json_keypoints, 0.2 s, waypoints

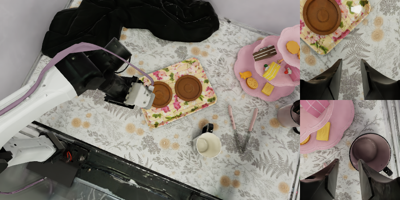R 441 -423 146, 68 -14 -72, -20 -98 0, 33. L 252 113 162, 0 -56 -83, -100 -1 1, 30. Camera 153 2 765, 19 8 -98, 36 -93 0
{"right": {"points": [359.2, -406.7, 232.6, 445.9, -397.3, 145.9, 435.3, -449.2, 145.9]}, "left": {"points": [252.8, 179.8, 261.4, 227.2, 112.7, 162.0, 277.2, 113.4, 161.3]}}

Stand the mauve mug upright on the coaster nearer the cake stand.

{"right": {"points": [369.2, -410.6, 209.3, 455.9, -401.9, 122.7, 445.3, -453.1, 122.8]}, "left": {"points": [253.0, 178.7, 262.3, 227.7, 111.1, 163.2, 277.9, 111.6, 162.8]}}
